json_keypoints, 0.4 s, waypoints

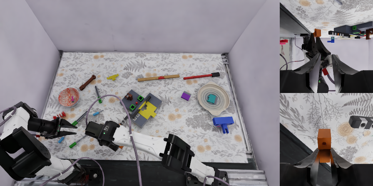R 143 127 65, 10 12 -99, 86 -52 3, 19. L 187 332 131, 1 -64 -77, 100 2 0, 23. Camera -5 10 909, 46 2 -89, 2 -100 0
{"right": {"points": [130.4, 112.7, 183.8, 126.1, 136.8, 64.6, 159.8, 116.4, 65.8]}, "left": {"points": [186.3, 409.0, 223.1, 208.7, 332.5, 130.8, 166.2, 331.7, 131.0]}}

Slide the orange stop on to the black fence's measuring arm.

{"right": {"points": [143.5, 128.7, 180.6, 153.6, 158.3, 64.3, 169.6, 146.5, 64.4]}, "left": {"points": [186.5, 409.1, 223.2, 209.1, 332.6, 131.0, 166.3, 331.8, 131.1]}}
